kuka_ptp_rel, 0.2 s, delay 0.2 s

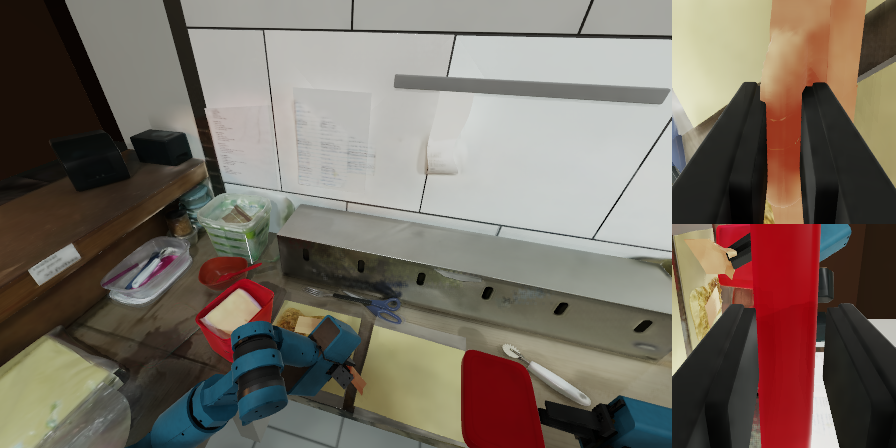R joints 108 -13 12 103 14 56 112, 267 -357 158, 28 96 0, -1 0 100, 19. L joints -105 -106 161 -116 2 103 71, 387 -24 88, 33 -46 -82, -49 66 -57, 8. Torso joints 317. Base. Camera 58 1 689, 81 0 -58, 0 -100 1

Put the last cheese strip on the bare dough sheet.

R: GRIP(6.6)
L: PTP_REL {A1 1.25, A2 0.43, A3 0.52, A4 -0.47, A5 0.30, A6 -1.27, A7 1.46}
L: GRIP(0.0)
